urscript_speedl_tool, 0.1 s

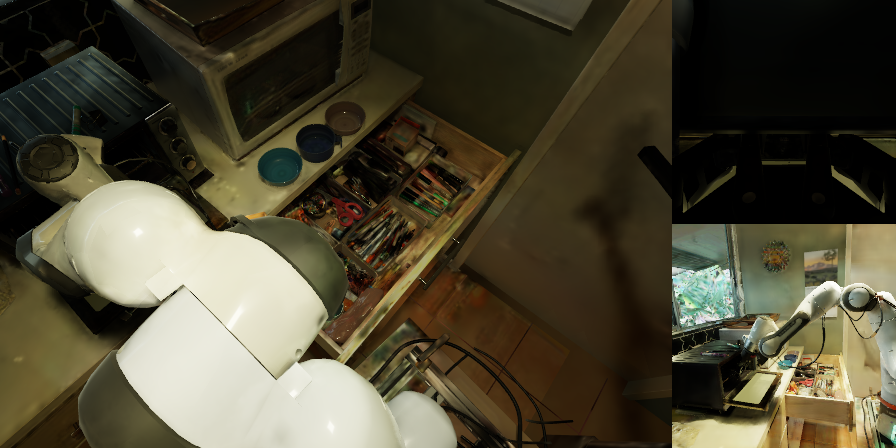R -519 666 426, -40 85 34, 65 0 76, 36. Camera 1027, -1 87 49, 100 1 0

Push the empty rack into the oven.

speedl(in_tool([0.000, 0.000, 0.000, 0.00, 0.00, 0.00]), a=5)
rq_move(151)
